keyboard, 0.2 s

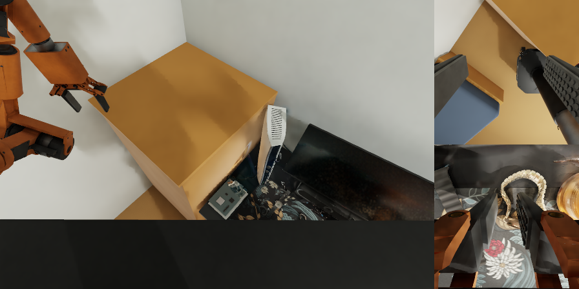R 591 1011 127, 12 98 13, 73 0 -68, 20. L -360 439 405, 1 100 -1, 100 -1 -1, 73. Base. Camera 1039, -1 84 54, 100 1 0

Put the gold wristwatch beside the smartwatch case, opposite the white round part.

R> a1 f3 w1 x1
